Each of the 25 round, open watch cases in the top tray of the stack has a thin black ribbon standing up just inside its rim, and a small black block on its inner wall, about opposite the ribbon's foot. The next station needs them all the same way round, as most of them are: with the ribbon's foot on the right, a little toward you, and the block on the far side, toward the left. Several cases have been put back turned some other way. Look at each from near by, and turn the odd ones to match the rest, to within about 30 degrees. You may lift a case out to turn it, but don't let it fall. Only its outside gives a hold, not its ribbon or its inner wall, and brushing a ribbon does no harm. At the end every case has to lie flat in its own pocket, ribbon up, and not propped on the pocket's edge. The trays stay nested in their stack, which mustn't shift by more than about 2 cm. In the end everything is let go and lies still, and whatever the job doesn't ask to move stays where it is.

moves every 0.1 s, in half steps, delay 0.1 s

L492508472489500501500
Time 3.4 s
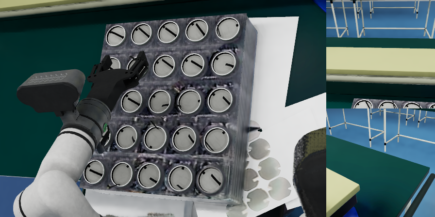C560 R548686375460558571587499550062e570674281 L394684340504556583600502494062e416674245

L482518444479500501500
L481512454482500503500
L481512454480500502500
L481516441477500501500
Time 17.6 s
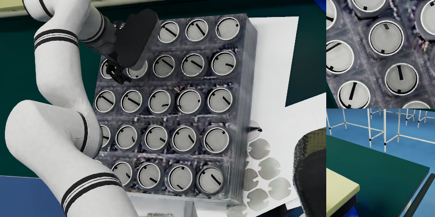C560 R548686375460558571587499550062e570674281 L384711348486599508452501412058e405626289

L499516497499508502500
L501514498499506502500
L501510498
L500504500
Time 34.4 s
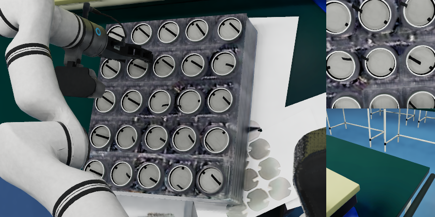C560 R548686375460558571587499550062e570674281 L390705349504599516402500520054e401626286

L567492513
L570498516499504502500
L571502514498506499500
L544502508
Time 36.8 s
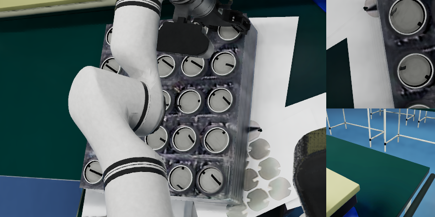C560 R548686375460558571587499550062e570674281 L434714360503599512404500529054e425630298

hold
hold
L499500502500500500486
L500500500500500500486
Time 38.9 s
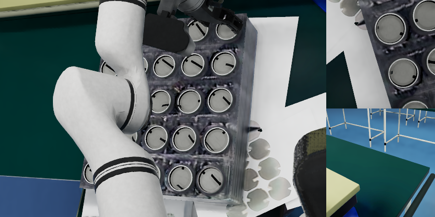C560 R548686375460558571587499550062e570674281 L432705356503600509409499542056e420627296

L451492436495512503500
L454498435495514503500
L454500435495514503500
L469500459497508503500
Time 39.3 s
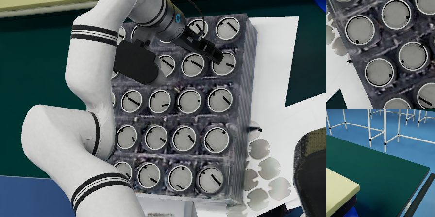C560 R548686375460558571587499550062e570674281 L422704341502600506416499554056e406631288

L469504459497508503500
L467506447497514501500
L456506440495512503500
L469504459497508503500
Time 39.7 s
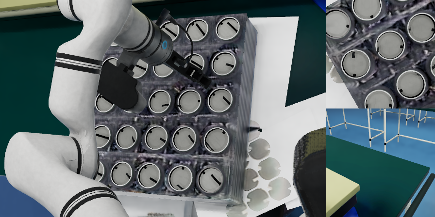C560 R548686375460558571587499550062e570674281 L418705333502600504420499561056e400633282

L479514472497508501500
L486524479497512501500
L487524483497510503500
L489520488497508501500
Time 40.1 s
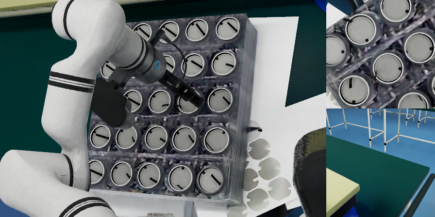C560 R548686375460558571587499550062e570674281 L413708327501600502426499567056e396635277

L493516489497506501500
L496516492497504501500
L499514497500506500500
L498516499500506500500
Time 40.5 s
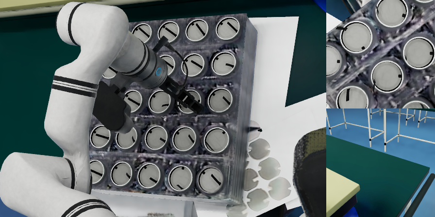C560 R548686375460558571587499550062e570674281 L413711326501600501429500570056e396636277

L496516499497504501500
L498514499497504501500
L500508500
hold
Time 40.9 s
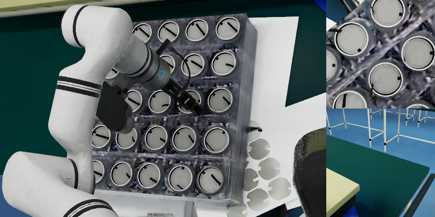C560 R548686375460558571587499550062e570674281 L413714326500600500431500573056e396637277

hold
hold
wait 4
L498498499500488500484
L498498499500476500484
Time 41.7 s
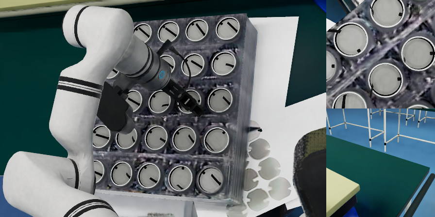C560 R548686375460558571587499550062e570674281 L413714326500600500428500570050e397638277

L500498500500440500490
L501498498500410500493
L501500498500404500493
L501500498498402499493
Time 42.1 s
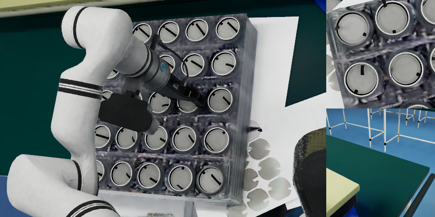C560 R548686375460558571587499550062e570674281 L413714326500600500404500526047e397639276

L501500496498404499490
L501500496497402501490
L501500496500402500490
L503500499500404500490
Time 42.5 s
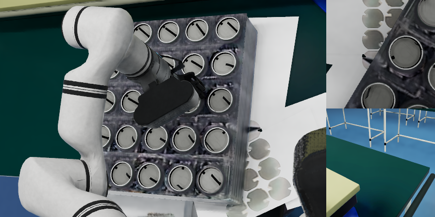C560 R548686375460558571587499550062e570674281 L413713326500600500418500443047e399643277

L499502496498404499490
L501502498498402499490
L501502498498402499490
L501502496500402500490
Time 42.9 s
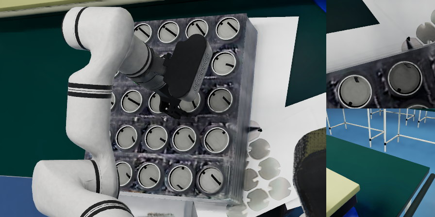C560 R548686375460558571587499550062e570674281 L412714326500600500471500404047e402646277

L501502496500446500490
L501502496498492499490
hold
hold
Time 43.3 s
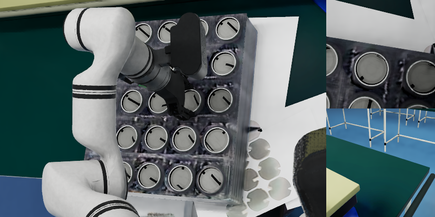C560 R548686375460558571587499550062e570674281 L413714326500600500503500400047e403648277

hold
hold
L501496498500500500514
L501494498500500500511
L500470494500506500508
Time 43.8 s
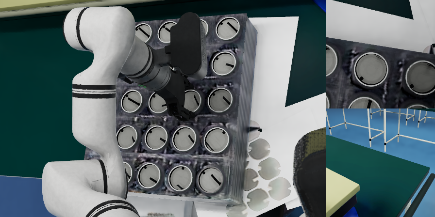C560 R548686375460558571587499550062e570674281 L413713326500600500503500400057e403647277

L497444489500512500500
L491452463499514502500
L487472441499512502500e455488458
L487486435500508500500e451486451
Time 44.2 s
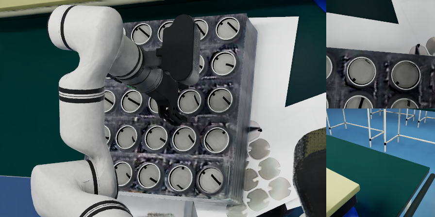C560 R548686375460558571587499550062e570674281 L413705321500600500494500400057e400645275

L482490438502508501500
L484498432499510502500
L487502431497510501500
L489504431498510499500e460484437
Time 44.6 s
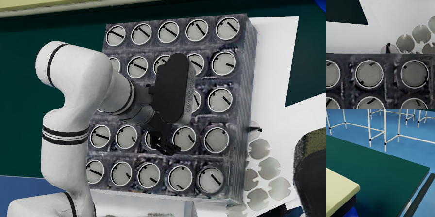C560 R548686375460558571587499550062e570674281 L410704306500600500486500401057e391645263

L487506431500510500500e458474430
L484504438501506503500
L489504461
L495516477500506500500e485482470
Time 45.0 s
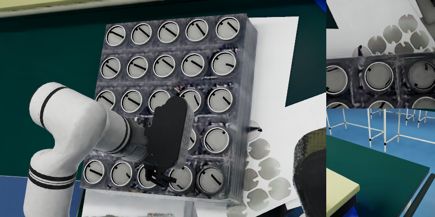C560 R548686375460558571587499550062e570674281 L409705294500600500480500402057e386643252

L495524482500508500500e485482470
L493522481499506502500
L496520486500506500500
L499516489
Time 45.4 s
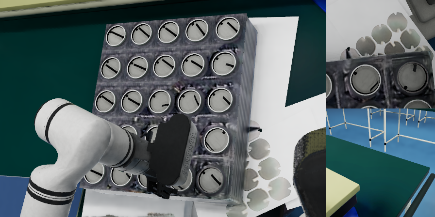C560 R548686375460558571587499550062e570674281 L408709291500600500475500403057e384641247

L500514494500502500500
L501514498e497496495
L502514501500504500500e499496497
L497512501
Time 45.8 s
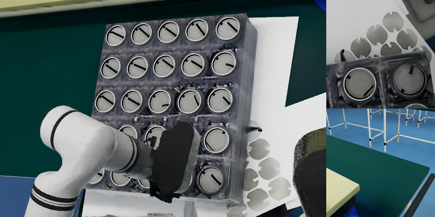C560 R548686375460558571587499550062e570674281 L408712290500600499473500404057e384642245

L497514501500502500500
L502510501
L503504499
hold
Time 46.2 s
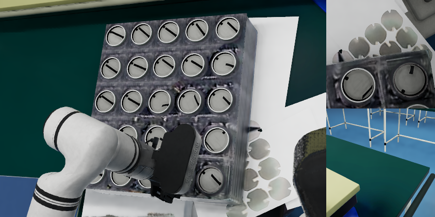C560 R548686375460558571587499550062e570674281 L408714290500600499472499404057e384642245

hold
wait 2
L500500500502488501483
L500500500502476501483
L500498500500450500489
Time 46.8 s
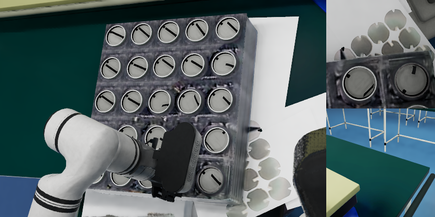C560 R548686375460558571587499550062e570674281 L408714290500600500481500402048e385643245

L500498500498428499493
L500500500500424500493
L500500500500422500493
L501502498498422499490
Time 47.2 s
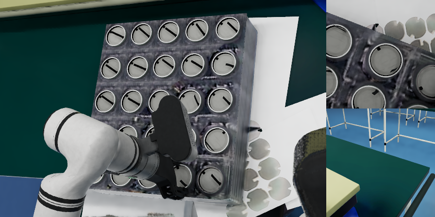C560 R548686375460558571587499550062e570674281 L408713290500600500538500408047e386646245

L501502498498422499490
L503500499500458500490e499498502
L503500499500492500490e492488499
hold
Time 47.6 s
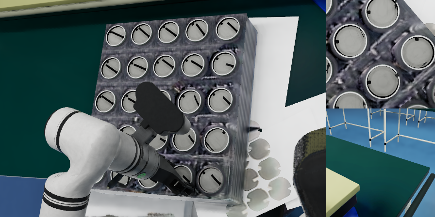C560 R548686375460558571587499550062e570674281 L408714290500600500567500426047e388648246

hold
hold
hold
L500498500500500500514
L500494500500500500510
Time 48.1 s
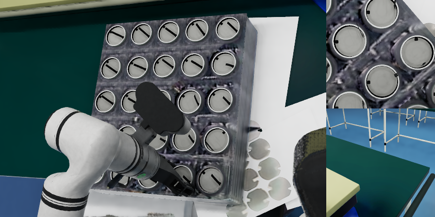C560 R548686375460558571587499550062e570674281 L408714290500600500567500426050e387646246

L503468505500504500507
L508446509499508502500e480450529
L525454527499510502500e486450550
L539470542501510503500
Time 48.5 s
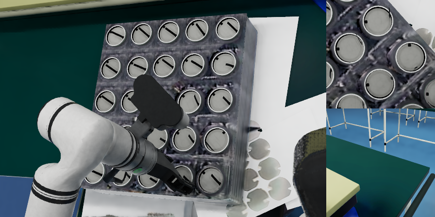C560 R548686375460558571587499550062e570674281 L411706292500600499564499423057e386642252

L538482539502508501500
L543496537501508498500
L546506540498506499500e516484554
L546506540500506500500e517480552
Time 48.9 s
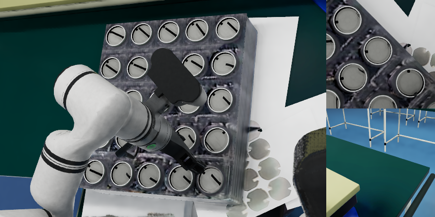C560 R548686375460558571587499550062e570674281 L418705299500600499561500421057e388640261

L529512533503506499500
L519524519500506500500
L515524511
L515520511501504498500
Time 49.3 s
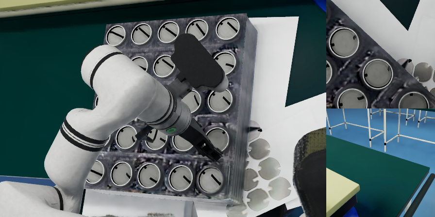C560 R548686375460558571587499550062e570674281 L424708305499600499558500418057e391639268

L510516507
L505514504500502500500
L502514501
L500516500
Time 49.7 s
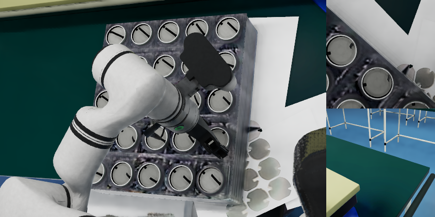C560 R548686375460558571587499550062e570674281 L425711306500600500556500417057e392640269

L501516498500502500500
L503514499
L502508501
hold
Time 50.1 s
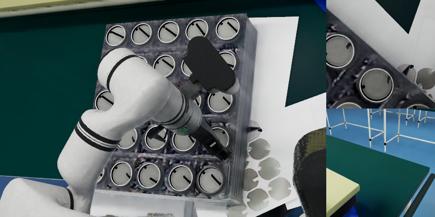C560 R548686375460558571587499550062e570674281 L425714306499600500556500417057e392642268

hold
hold
L501502498500490500483
L501500498500478500483
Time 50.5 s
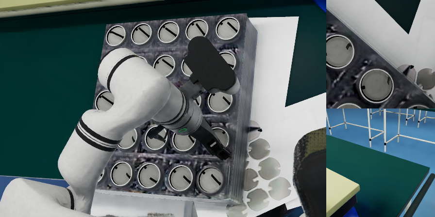C560 R548686375460558571587499550062e570674281 L426714306499600500558500419051e393642268

L500498500500442500489
L500498500500412500493
L501500498498406499493
L501502496498406499493
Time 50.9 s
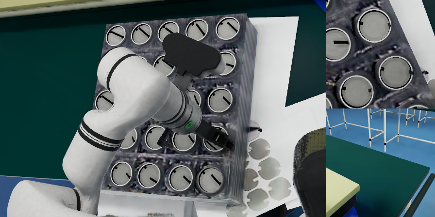C560 R548686375460558571587499550062e570674281 L426713306500600500593500464047e394645268

L501502496500404500490
L501502496500404500490
L501502496500406500490e506510500
L501502496498406499490e504506499
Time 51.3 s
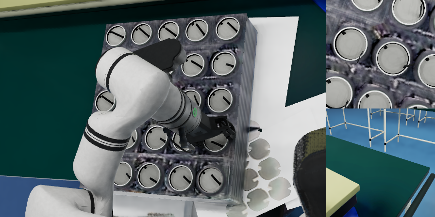C560 R548686375460558571587499550062e570674281 L425714306500600500596500529047e397649268

L500500500500450500490
L501500498500490500504
hold
L499500497500500500490
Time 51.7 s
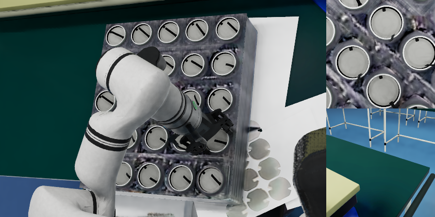C560 R548686375460558571587499550062e570674281 L426714306500600500582500557047e397650268

hold
hold
hold
L500496500500500500516
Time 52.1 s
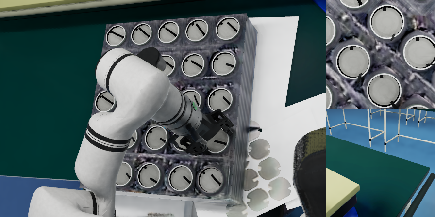C560 R548686375460558571587499550062e570674281 L426714306500600500582500557047e397650268

L500494500500500500516
L500472500500500500511
L500452500e479450519
L505430485e472434521
